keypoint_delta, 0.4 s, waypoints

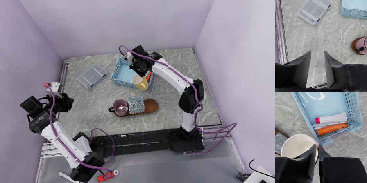R 3 733 523, -31 85 43, 59 -18 78, 9. L -380 680 320, 13 48 87, 99 -2 -14, 34. Camera 940, -1 88 47, 100 2 0

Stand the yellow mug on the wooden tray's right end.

R521485500480502452457509446 L500500500505500499496500501
